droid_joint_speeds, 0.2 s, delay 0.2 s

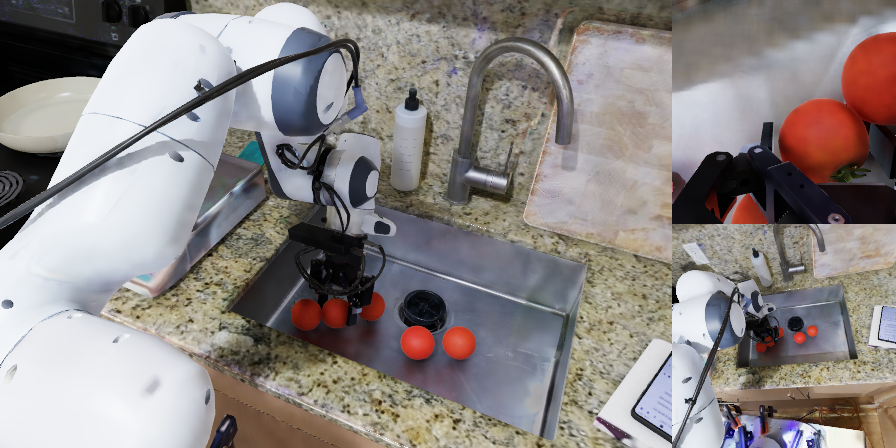R joints 10 54 -1 -96 -4 120 24, 502 63 24, -49 -16 -86, 12 96 -25, 71. Camera -92 -307 825, 66 41 -63, 53 -85 0

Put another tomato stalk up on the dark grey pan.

[-0.01, 0.00, 0.01, 0.00, -0.01, 0.00, 0.00, 0.21]
